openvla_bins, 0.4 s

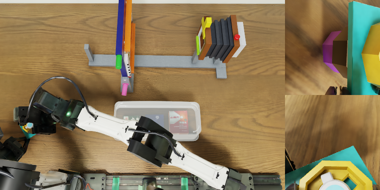R -386 102 827, -82 31 49, -17 -94 31, 50. L -406 157 831, 20 -36 91, 66 -64 -40, 0. Camera 890, 1 -33 -94

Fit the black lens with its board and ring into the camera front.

128 128 128 128 128 128 101 136 131 127 135 124 121 0
